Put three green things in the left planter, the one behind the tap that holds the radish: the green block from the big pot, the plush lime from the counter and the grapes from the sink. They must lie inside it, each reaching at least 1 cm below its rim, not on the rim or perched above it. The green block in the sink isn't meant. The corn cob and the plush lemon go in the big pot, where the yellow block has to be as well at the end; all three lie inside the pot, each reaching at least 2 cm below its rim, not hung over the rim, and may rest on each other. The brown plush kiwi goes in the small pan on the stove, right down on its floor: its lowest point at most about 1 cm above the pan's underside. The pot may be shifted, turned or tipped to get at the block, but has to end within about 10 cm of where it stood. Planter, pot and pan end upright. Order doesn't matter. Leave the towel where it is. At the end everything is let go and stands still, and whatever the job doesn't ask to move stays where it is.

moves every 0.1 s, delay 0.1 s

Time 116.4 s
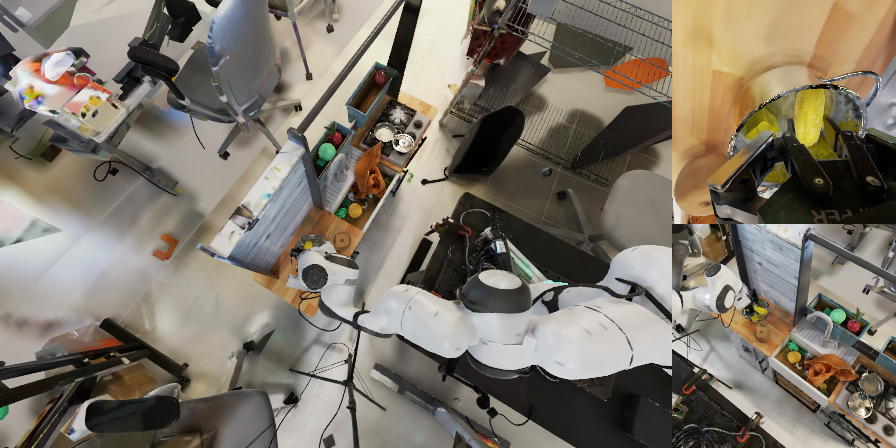C574 R476753298483593534404477517039e584636244

R500502498
R501502498
R501502499
hold
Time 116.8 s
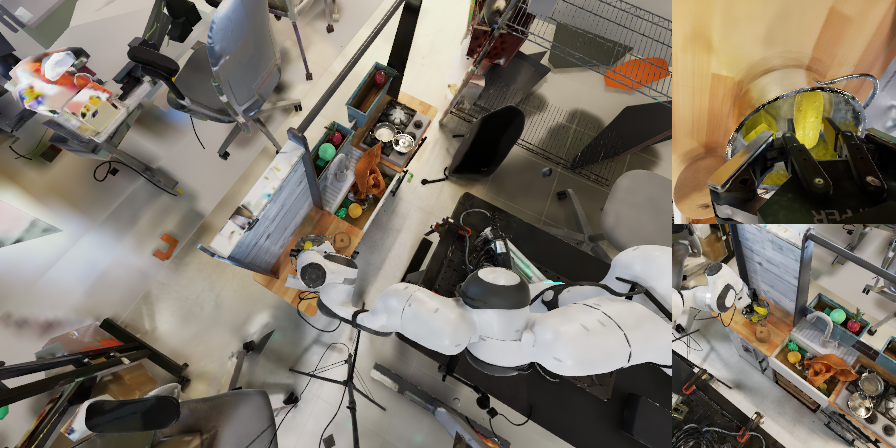C574 R475753297484593533404477518039e584637245

hold
hold
hold
hold
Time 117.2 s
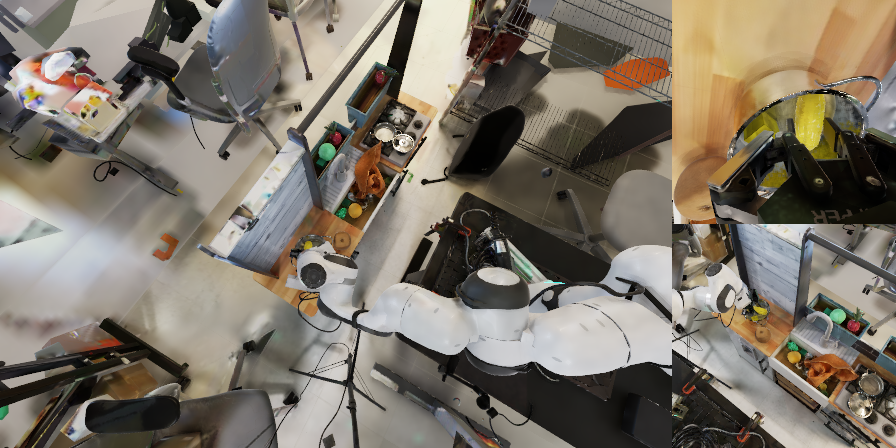C574 R476753297484593533404478517039e584637245

R500485501
R500470501
R502458502500495499500
R506450502500490498500
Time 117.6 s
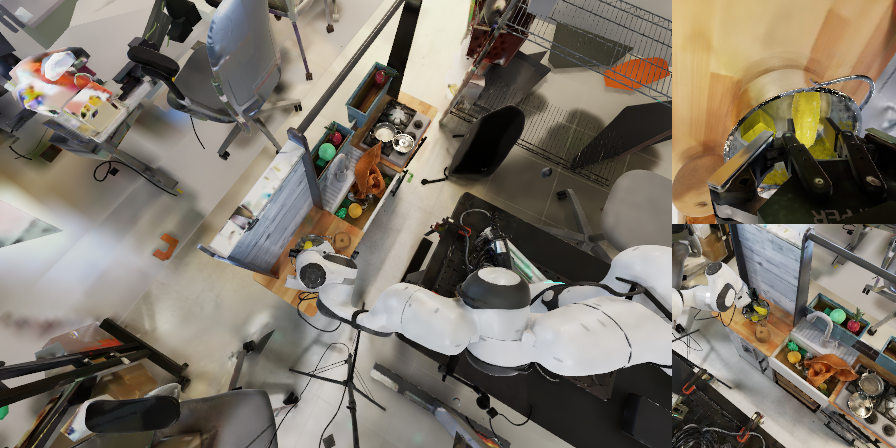C574 R474750298483593533404477515039e584634245

R513455503500484497500
R518464502500479497500
R522474499500475497500
R525480499500474497500
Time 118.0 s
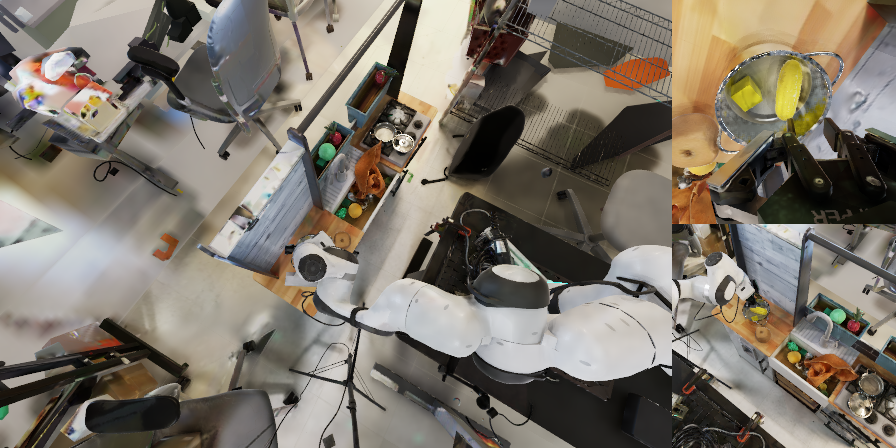C574 R473738300479593530402479495039e584624246

R526482500500473497500
R526482500500473498500
R526482500500473498507
R526483499500472498507
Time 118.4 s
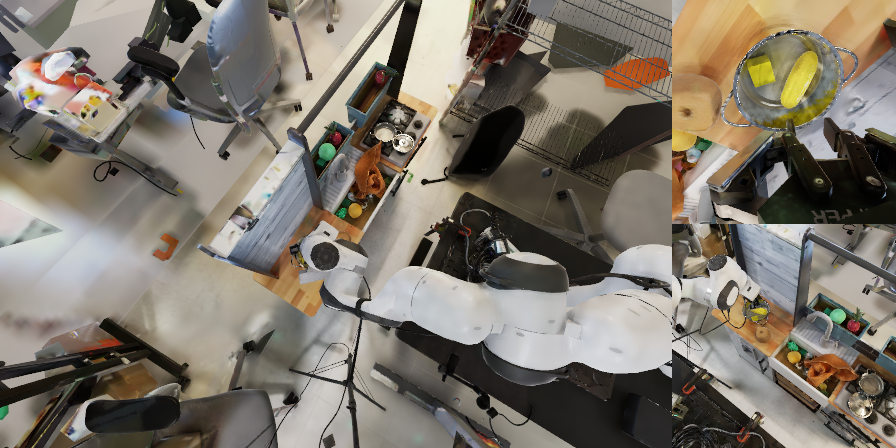C574 R477735303474593525407482468041e585614251

R526484498500472498509
R526485498500472498500
R526486498501472499508
R526487498501472499505
